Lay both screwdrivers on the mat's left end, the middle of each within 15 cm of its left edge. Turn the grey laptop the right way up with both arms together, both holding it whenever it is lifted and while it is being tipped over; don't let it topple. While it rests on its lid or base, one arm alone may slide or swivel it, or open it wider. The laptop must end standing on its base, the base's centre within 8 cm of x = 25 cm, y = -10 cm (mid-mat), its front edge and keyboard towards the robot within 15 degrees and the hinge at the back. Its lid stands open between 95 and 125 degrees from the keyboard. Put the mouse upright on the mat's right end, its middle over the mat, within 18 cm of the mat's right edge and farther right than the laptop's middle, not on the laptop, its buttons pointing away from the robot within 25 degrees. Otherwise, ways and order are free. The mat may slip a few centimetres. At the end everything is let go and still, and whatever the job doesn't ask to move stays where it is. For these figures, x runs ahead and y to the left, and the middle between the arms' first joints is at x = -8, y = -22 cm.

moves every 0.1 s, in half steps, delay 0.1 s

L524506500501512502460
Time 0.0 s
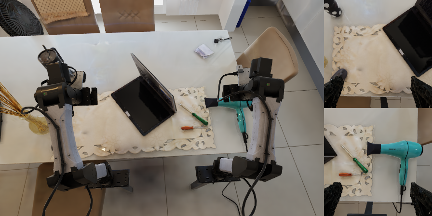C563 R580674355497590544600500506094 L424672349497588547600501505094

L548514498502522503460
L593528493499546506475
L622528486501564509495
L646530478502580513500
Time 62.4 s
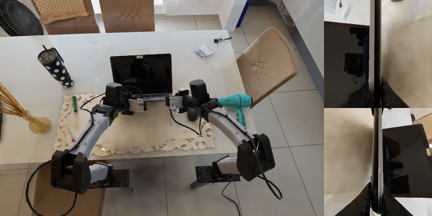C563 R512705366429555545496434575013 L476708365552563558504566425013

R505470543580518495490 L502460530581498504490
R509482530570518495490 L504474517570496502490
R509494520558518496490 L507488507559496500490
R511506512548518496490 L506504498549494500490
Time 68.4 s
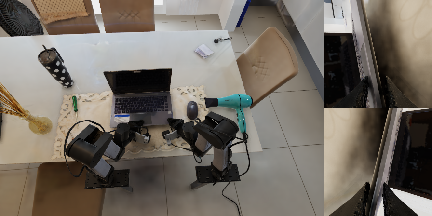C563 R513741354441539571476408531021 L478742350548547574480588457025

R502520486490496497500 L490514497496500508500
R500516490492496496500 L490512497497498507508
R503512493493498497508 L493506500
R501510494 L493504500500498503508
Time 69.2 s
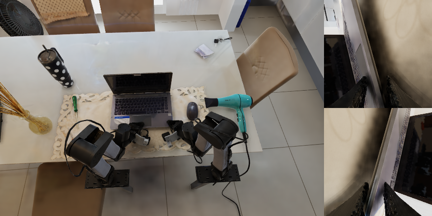C563 R513745352440544566473410535024 L477745348547552571474585455030

R503494505 L497490510502494496500
R503494505 L496490508502494496500
R503494505 L496490508502494496508
R503494505 L497490507502496496500
R503494505 L499490506502496496500
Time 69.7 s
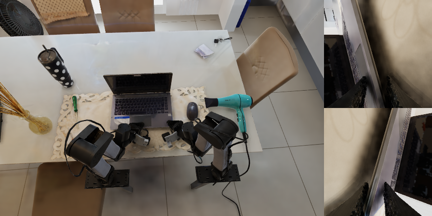C563 R513745352440544566473410535024 L477745348547552571474585455030

R503494505 L499490506502496496500
R503486505503502500521 L502480506502496496520
R503480505503502500521 L499472506502496496520
R510490493492502499512 L496492488489494498512
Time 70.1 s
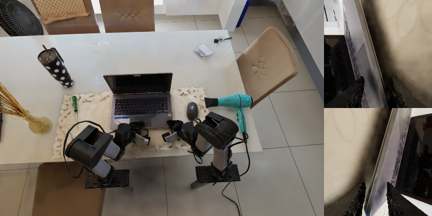C563 R513743352440543567473410534043 L477743348547551572473586456048

R521514478479502495500 L493518469474492501500
R525516473475502496500 L498518465473490499500
R529516472472502495500 L501518460472490498500
R535520466468504496500 L505518455468490496500
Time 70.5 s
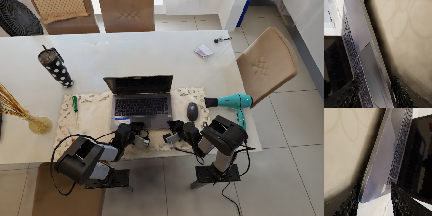C563 R515744349440549563470413539043 L477744344544558569470582450049

R539522461463504496500 L506518452464488494500
R542522456461506496500 L507516447461488493500
R547522452458506495500 L507514444461488493500
R542510466466508497500 L507502447463490496500
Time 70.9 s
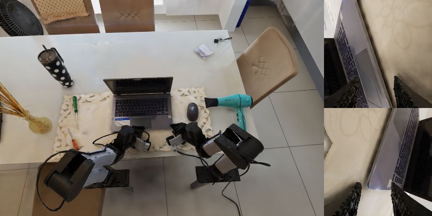C563 R520744342440558556468419549043 L478744337544566562470575441049

R536494485477510499500 L504490453469492497500
R525484494484510499500 L504456475478492496500
R517474500490510500500 L508426494489492491500
R509458509494508502500 L517382532510492483500
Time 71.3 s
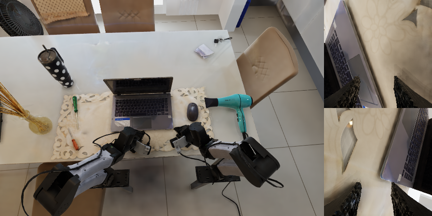C563 R524744338442565550466426557043 L479739332543572555468569435049

R503442518498508504500 L526354558526492474500
R497426527503508508500 L518360582538490474500
R490410534511508512500 L508368599546488475500
R482394544519508516500 L497392604548486478500
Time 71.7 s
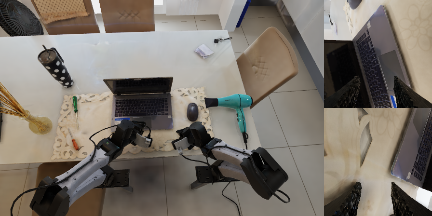C563 R527744334447573543462434565043 L480722340545561565474579444049

R476380553525508522500 L500398605548488478500
R472374558529508524500 L502398601548490478500
R474376560530508525500 L504394597550492477500
R475378559530508525500 L508392592549494476500
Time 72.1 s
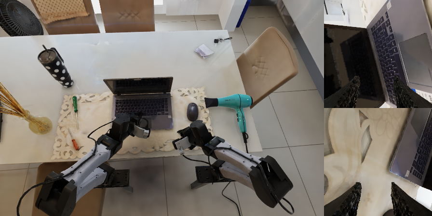C563 R528740333448575542461436566043 L476717352541551576477586455049

R475378559532508524500 L511396585549494476500
R472372561534506528500 L509410576541496479500
R469368563537506528500 L508422568535496480500
R469376563537506528500 L508428553528498481500
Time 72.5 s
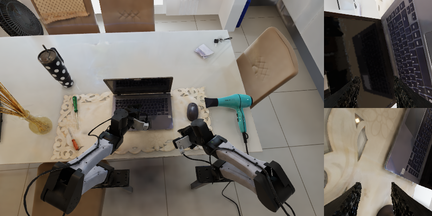C563 R528736333448574542462436566043 L475714361538542582479591464049

R470384562536506526500 L512430538525500480500
R471392559536506526500 L515432529522500480500
R471392559536506526500 L516438526520502479500
R470392562537506528500 L514442524518502480500
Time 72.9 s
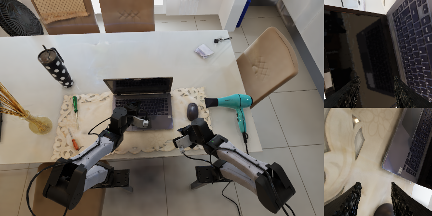C563 R528735333448575542462436566043 L475713363538539584480592466049

R470392562537506528500 L514444524516502481500
R473402556533506526500 L514448520515502482500
R475422544527504520500 L512460514511502485500
R481448533520502515500 L507474507509500489500
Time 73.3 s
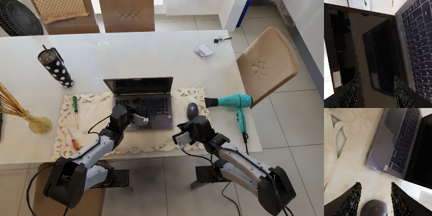C563 R526726338444566550467427561043 L476707365540533585484594471049

R487466524515502511500 L503486505504500492500
R491476516510502508500 L501492502
R494484512506500505500
R497490507
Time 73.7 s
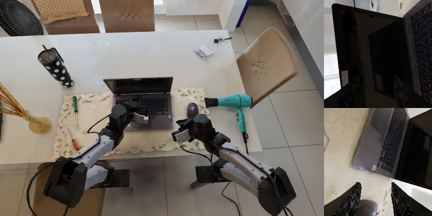C563 R524723340442562553471423557043 L477705366542529586488596473049

R498494504
R497498500
hold
hold
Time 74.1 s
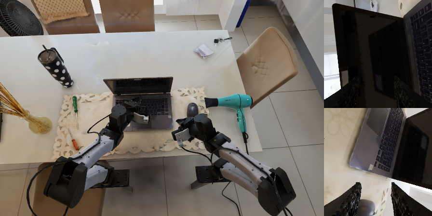C563 R524722341441560554472422556043 L477705366542529586488596473049

hold
R482492527512502499500 L500500507501500502500
R467484555523506498500 L503498515503502500500
R446502577526506492500 L502496528
R432522584526506484500 L503494539506504501500
R421532589527504483500 L502500545506504501500
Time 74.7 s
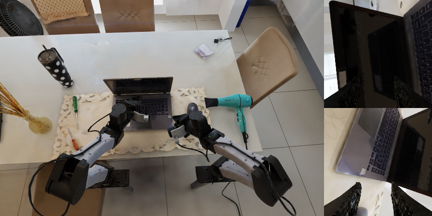C563 R516725348443561555469421553043 L477706369541530586488595472049

R413524592531502488500 L502506545504504502500
R440544568524502488500 L500506539502502503500
R473570538514502488500 L501502533
R519590492496502476500 L501494526
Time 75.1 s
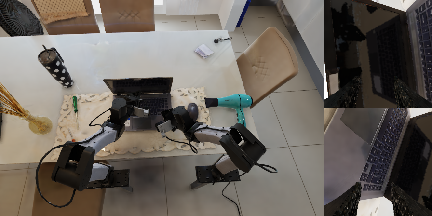C563 R505734359445560558464420548043 L476708376541531586489595472049

R543600460480502468500 L502494523
R550578446480502468500 L505496521501504504500
R552572439477500467500 L506498523496506505500
R548562447482502471500 L504488548496506505500
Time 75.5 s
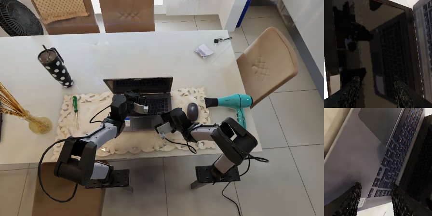C563 R506740357449565555459424551043 L476706379541529586489596473049

R543552457486502476500 L499484572496504505500
R540550460487502478500 L497490590495504506500
R541550461487502478500 L498496594495502506500
R541550461487502478500 L495500601496500505500
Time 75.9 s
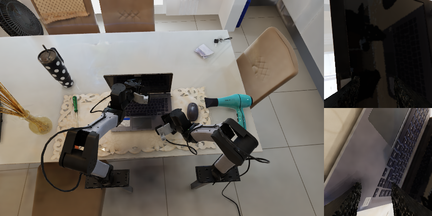C563 R507741356450567555458426552043 L476701394542529586489596473049

R541550461487502478500 L493502602
R538550464487502478500 L494506592
R534548472486502480500 L492508583
R530546474486502483500 L491512567
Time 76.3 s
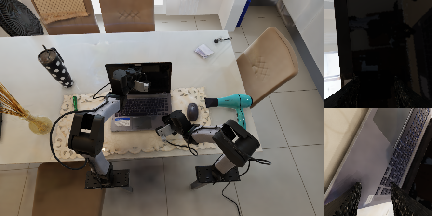C563 R508741354451567556457426551043 L476700409543529586490596473049

R530546474486500483500 L490518558502498506500
R530544474486500483500 L488522535499496506500
R527542476486500483500 L489520522499496506500
R511512495500500497500 L476532487478488496500
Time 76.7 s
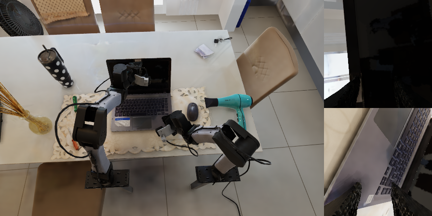C563 R508741354451567556457426551043 L476701415543528586490596473049

R498486511515502511500 L462546460456482487500
R509478499503504505500 L444536434440470474500
R520470486488506496500 L431512409432460465500
R530446491475520503500 L427490395431452460500
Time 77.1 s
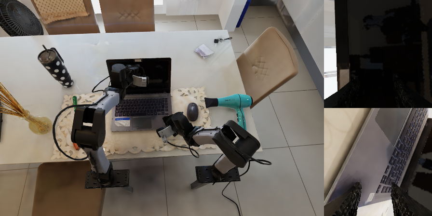C563 R510741352452567556456426551043 L471702410539540583503590456049

R534420503468534517500 L425494389429448457500
R543394526469554532500 L422514389426444457500
R550372543470568545500 L422520389424440458500
R560368544470576548500 L423508386427436458500
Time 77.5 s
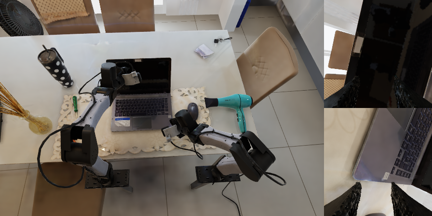C563 R521734350463578551471438573043 L460696396531555578534570437049

R567372536467580550500 L422490381431432458500
R569374530467582550500 L422482374437428459500
R572372523468584552500 L423482369435424460500
R573370517470586551500 L428486370439424462500
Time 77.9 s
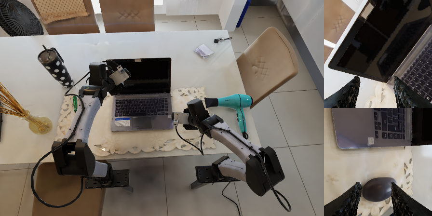C563 R537721353475583550515453587043 L449689383520568571567543440049

R574368512471588549500 L429486371440424464500
R575366509476592549500 L433486373444426469500
R577366505477594548500 L436484377449428472500
R576368503482592544500 L441482378454434476500
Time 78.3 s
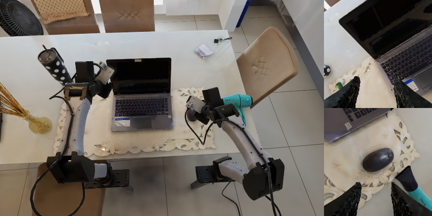C563 R552706353485589544561473574043 L439681371511578561591518462049

R575372506484590540500 L444484378458436478500
R571384507486584536500 L446482381463442482500
R568394506490578534500 L450480386467446484500
R566396507499570530500 L454478403476456490500
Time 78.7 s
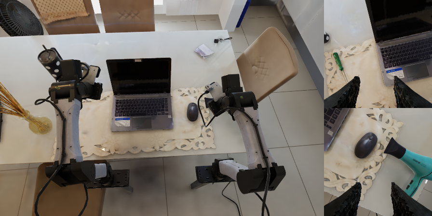C563 R567691352493592538591490541043 L430675360504584554599503489049

R564396511504564527500 L458476415482464495500
R558402523514550520500 L476490434484476499500
R550406533520540515500 L488502448486486500500
R528430534522524511500 L497512458487494502500
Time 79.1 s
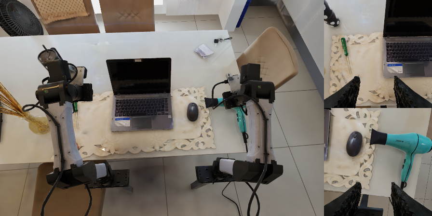C563 R579680351499594535599496513043 L425670354499585553600499503049

R511444534522514511500 L496512463487496502500
R500458532523506508500 L498512465488496504500
R498458536525504507500 L498512465488496504500
R498456538526502506500 L498510470490498502500
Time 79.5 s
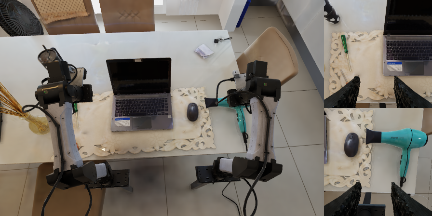C563 R580679351499594534600498508043 L425671352498586551600500504049

R498456538526502506500 L500508478491500501500
R499458537525502504500 L499510488493500500500
R501468533521502502500 L499508496
R501480526514500500500 L498506501
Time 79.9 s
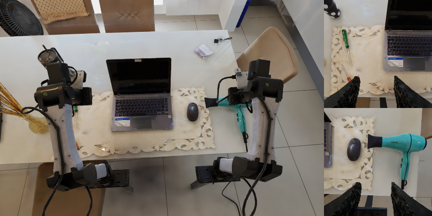C563 R580675353497591541600500507043 L425671349497588548600500505049

R503488518509500499500 L500504503
R502492510 L501504504
R502496506 L501504504
R502502503 L500504503
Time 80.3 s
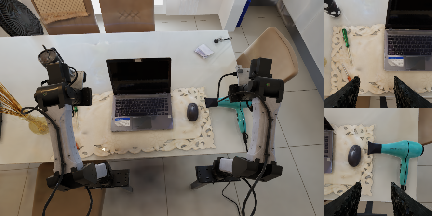C563 R580673355497589545600500507043 L425671349497588548600500505049

L500504503
L500502503
L500502503
L500502503
L500502503
L500502503
L500502503
L500502503
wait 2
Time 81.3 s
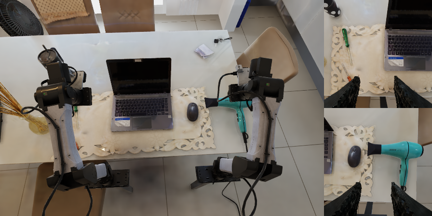C563 R580673356497589545600500507043 L424672349497588547600500505049

hold
hold
hold
hold
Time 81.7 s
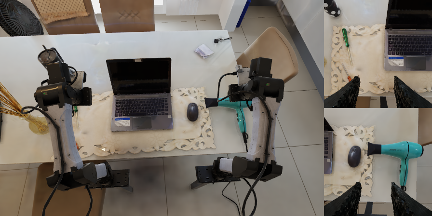C563 R580673356497589545600500507043 L424672349497588547600500505049

hold
hold
hold
hold
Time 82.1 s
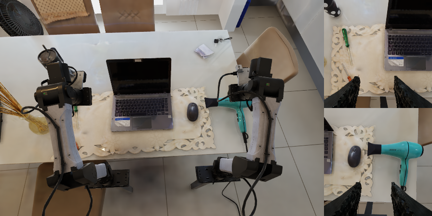C563 R580673356497589545600500507043 L424672349497588547600500505049

done
